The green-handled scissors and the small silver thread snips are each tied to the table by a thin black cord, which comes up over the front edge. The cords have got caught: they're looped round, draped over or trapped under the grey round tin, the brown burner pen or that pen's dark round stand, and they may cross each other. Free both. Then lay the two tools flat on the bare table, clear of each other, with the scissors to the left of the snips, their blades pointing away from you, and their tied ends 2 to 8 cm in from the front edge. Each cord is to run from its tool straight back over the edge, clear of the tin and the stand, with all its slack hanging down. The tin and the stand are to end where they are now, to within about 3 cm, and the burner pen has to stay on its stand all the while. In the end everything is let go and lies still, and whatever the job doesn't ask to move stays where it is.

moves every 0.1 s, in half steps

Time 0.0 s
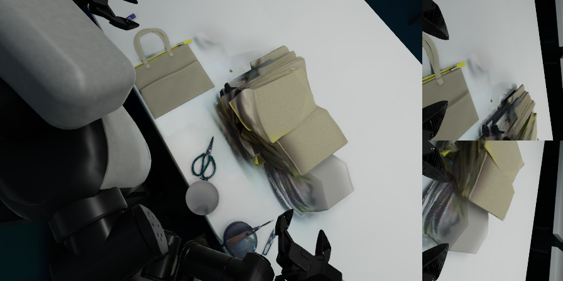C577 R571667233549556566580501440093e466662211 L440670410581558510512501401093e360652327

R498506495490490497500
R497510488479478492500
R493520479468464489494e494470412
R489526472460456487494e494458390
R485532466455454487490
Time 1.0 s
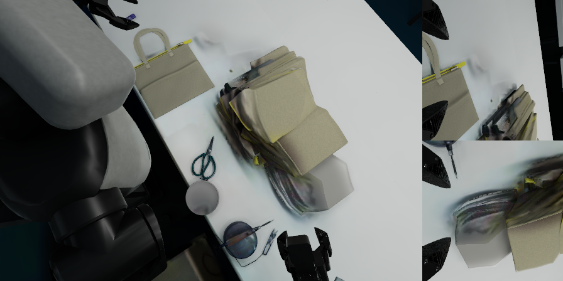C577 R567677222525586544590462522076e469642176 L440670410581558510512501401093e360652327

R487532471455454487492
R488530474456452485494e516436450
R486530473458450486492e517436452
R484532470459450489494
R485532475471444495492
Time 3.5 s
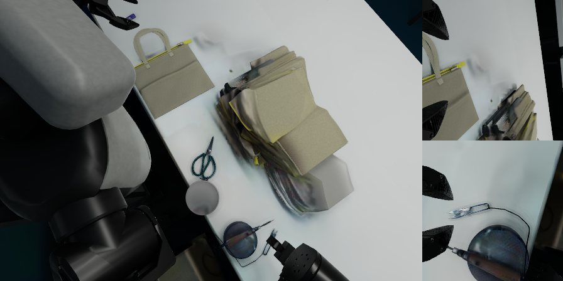C577 R555702204500600500427500568041e507591170 L440670410581558510512501401092e360652327

R500538496500480500500
R493556492499474502500
R489564490499472502500
R488554488496478503500
R488542488496484503500
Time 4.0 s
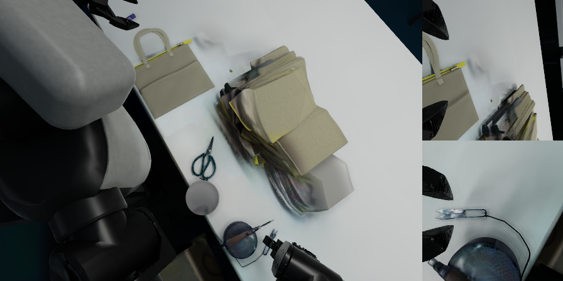C577 R556714203501600501414500552041e511589174 L440670410581558510512501401092e360652327

R495530493499492502495
R493528492499498502495
R495524496499500502494
R499522497
R499514497498500499464
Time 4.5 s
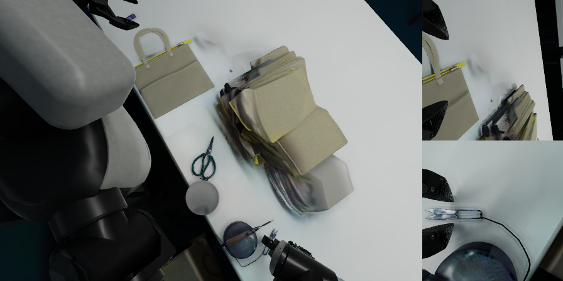C577 R555720203500600501413500550035e515588177 L440670410581558510512501401092e360652327

R496506498498500499465
R496500503500500500476
R496500503502500501490
R499500502502500501490
R499500502500500500490
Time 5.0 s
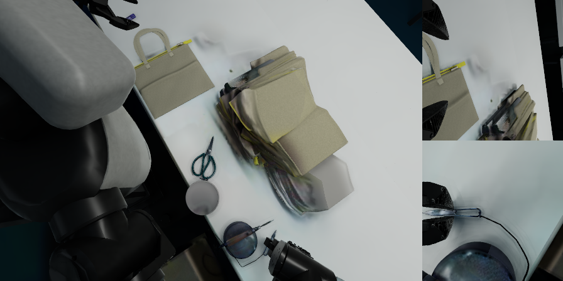C577 R555721202500600500413500550011e514589176 L440670410581558510512501401092e360652327

R497484501
R491468500
R494460504
R495456506
R496456507
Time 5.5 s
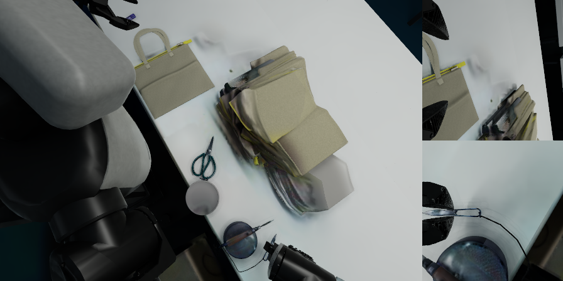C577 R553712200499600498413500550011e507592170 L440670410581558510512501401092e360652327

R497456512
R497458514
R498462513
R500480504
R499494502
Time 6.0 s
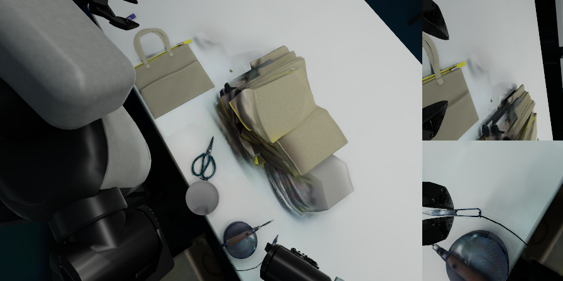C577 R552704201500600500413500550011e498600165 L440670410581558510512501401092e360652327

hold
hold
hold
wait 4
R478498489
R458496477500504500490
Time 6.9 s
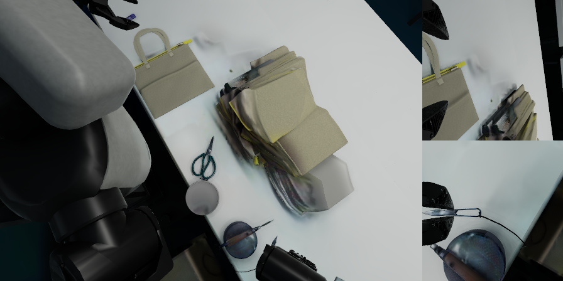C577 R549704200500600499414501550011e494602163 L440670410581558510512501401092e360652327

R433496469502510501490
R425492463502510501490
R417492460500510500490
R416490457500510500490
R411492468500510500490e414480480
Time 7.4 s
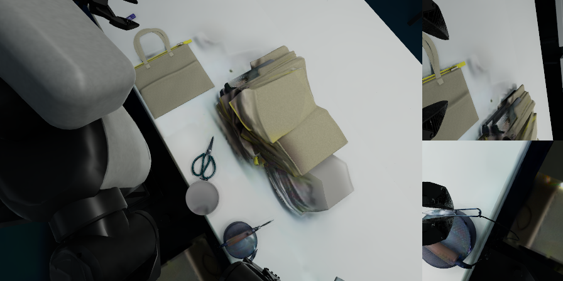C577 R531702191500600500418500557011e474606157 L440670410581558510512501401092e360652327

R412492475500512500490e418476486
R416492499499514502490
R421494515500516500490
R436498549503512499490
R443500561503514499490
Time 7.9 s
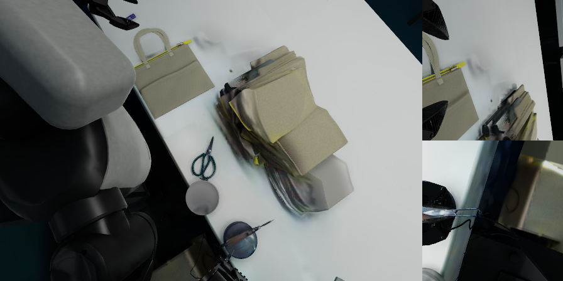C577 R509701193500600500426500567011e458607156 L440670410581558510512501401092e360652327

R453496568501514498490
R451496578500516500490
R455500592500516500490e554470493
R462502601502518501490e575452492
R469510587496516507490e595462502
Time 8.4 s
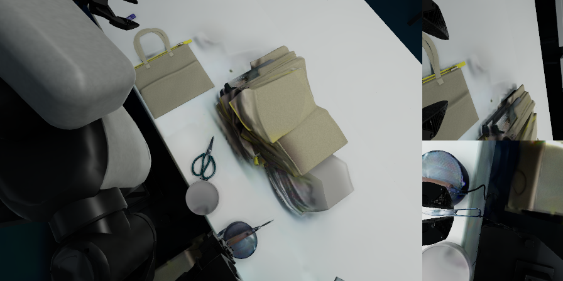C577 R502701213502600501436501576011e469604156 L440670410581558510512501401092e360652327

R488520574496508507490
R530526566
R552528559
R566530548
R567534541
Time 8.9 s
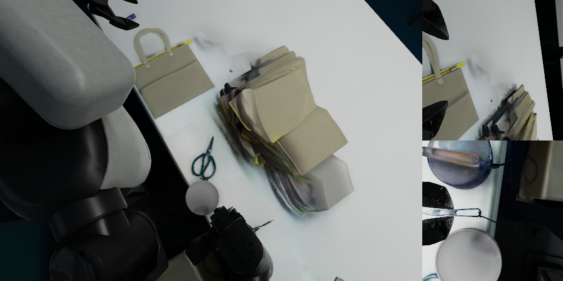C577 R511708230500600501438499578011e498598165 L440670410581558510512501401092e360652327

R552542525
R536548513
R513546500
R508540497
R504532497
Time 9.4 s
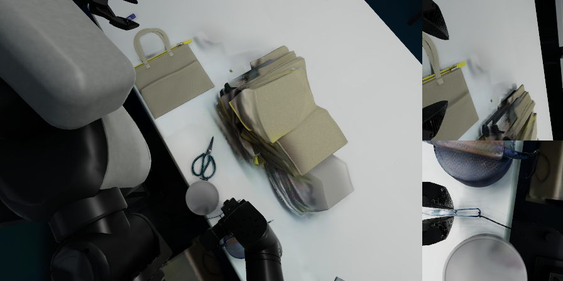C577 R518718234500600500437500578011e515592177 L440670410581558510512501401092e360652327

R506526496
R503514495500500500517
R502506496500500500517
R501502498500502500514
R501502498498502499505
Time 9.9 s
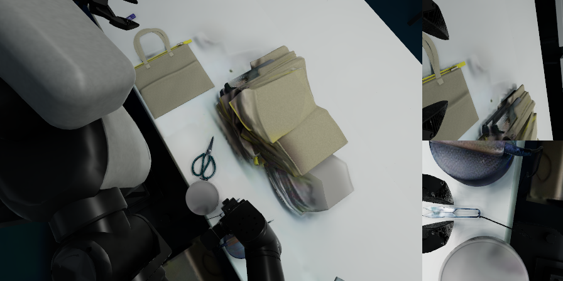C577 R519720234500600500437500578026e516593178 L440670410581558510512501401092e360652327

hold
hold
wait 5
R500476500 L511506478503510504500
R498452499 L520512459508518506500
R490432506 L536520426514532511493
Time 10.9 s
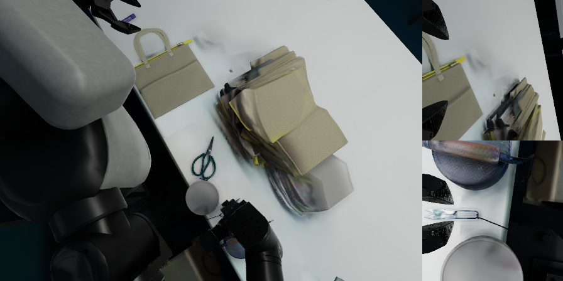C577 R518716232500600498438501578026e514592176 L441671406580559507505504400092e359651326

R483422507 L545528404515540514493e445454493
R472440507524512496505 L553532388516546517490e437444511
R470460507543526494505 L552536381519550520493
R455474500549538495509 L556534376518550518491
R454476498551538491507 L558532377518550518494
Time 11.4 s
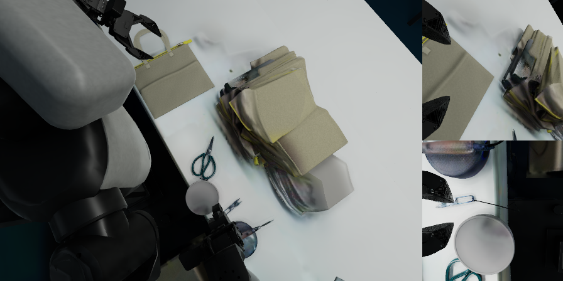C577 R509704232503597522450482585031e472609157 L454679381569571489466519408081e347640330

R444484488550538493509 L556532376518552518491e487472591
R443484484547538494506 L557532374517552515494
R441486480546538496509 L555532373518552518491
R439488479546538496507 L555530373518552518494
R435498479546536498509 L556528372517554515491
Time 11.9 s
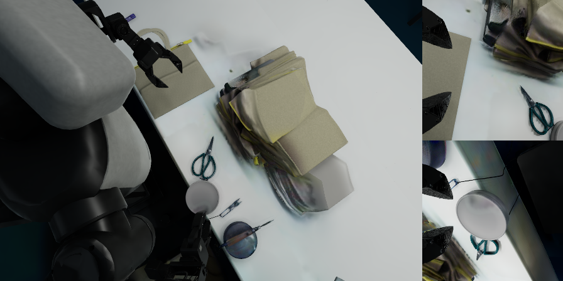C577 R496699230523576561475445579044e415608172 L468687353549584478428525435069e354637361

R431506482547536500506 L553530372518554518494
R438516485547538500508e455462538 L554532375520554519491e687568556
R444524488547538499506e479482521 L560536367523558520494e703576512
R437534492548534501505 L565536358523560520491e709568482
R446540496549536500500 L566534361523558518494e700546464
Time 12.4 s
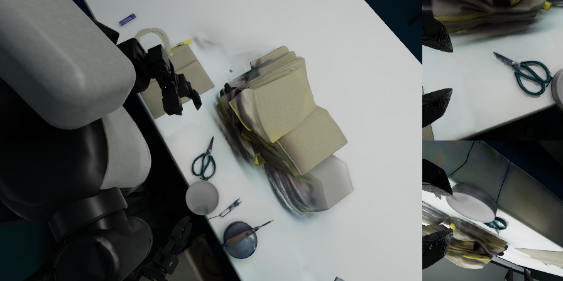C577 R480702227550540577495413548054e402606184 L483696320521595478403517482057e400652371

R462546499550536498500e506568519 L563530375522554515491
R467552504550536498500e524580510 L560530387522550515494
R466556506547532499500 L555528396520546514492
R469558509546532498500 L549524408518542513494e646460451
R483546507535524497500 L538518436515530510495
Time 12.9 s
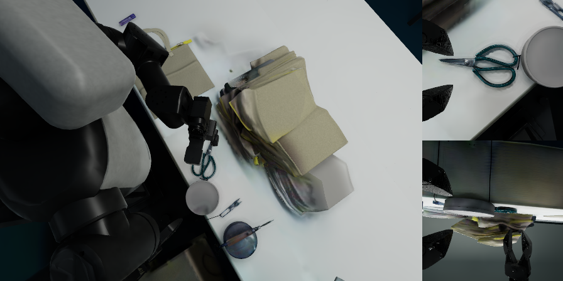C577 R472714227573506568500400508054e406625191 L496703293500599489403503524046e438650359

R492536507523516498500e538558505 L530510457512520503500
R499518502512508499500e528526489 L513506478505510503500
R494508508 L504502493e520486501
Le512488508
hold
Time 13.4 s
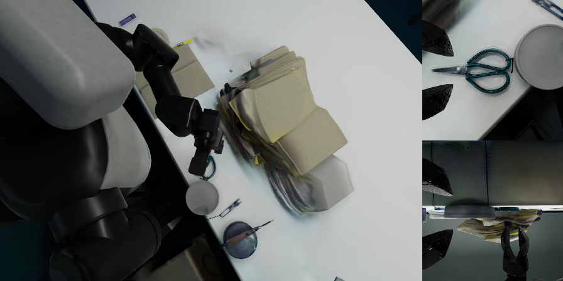C577 R471717227577500564500400500054e410632192 L498704289498600493405500530044e446647355

hold
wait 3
R516500512 L499522502
R530502526 L498544504
R538500532501502498496 L494556508
R537500534e517502479 L495554506e502494510
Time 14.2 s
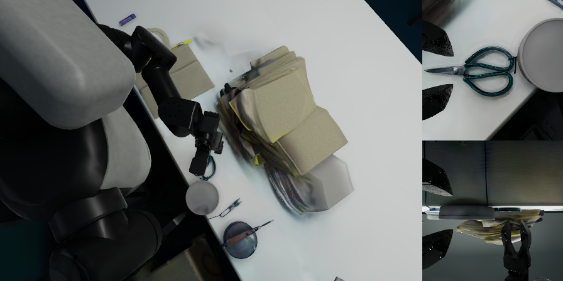C577 R477718231578500563500400501053e411633192 L498712289498600492405501530044e444649355

R529498527500500500495e523500471 L496542505e513486511
R516498526 L500528509
R514500518 L500524504502500501494
R517500515 L499526502502500501494
R519500516e521502479 L498516499
